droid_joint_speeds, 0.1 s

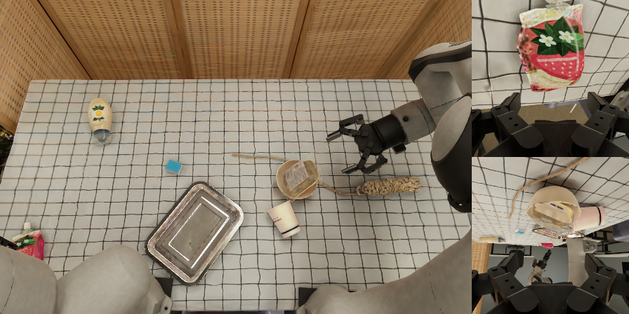R joints -3 19 -20 -129 44 88 -27, 378 -235 153, -33 83 -45, -92 -38 -2, 85. L joints 42 12 29 -145 10 125 5, 57 569 65, -39 -39 -83, 30 -91 29, 85. Camera 62 5 866, 38 2 -93, 7 -100 1

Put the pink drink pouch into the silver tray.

[0.00, 0.00, 0.00, 0.00, 0.00, 0.00, 0.00, 0.00, -0.02, 0.06, -0.04, -0.09, 0.03, 0.20, -0.09, 0.00]
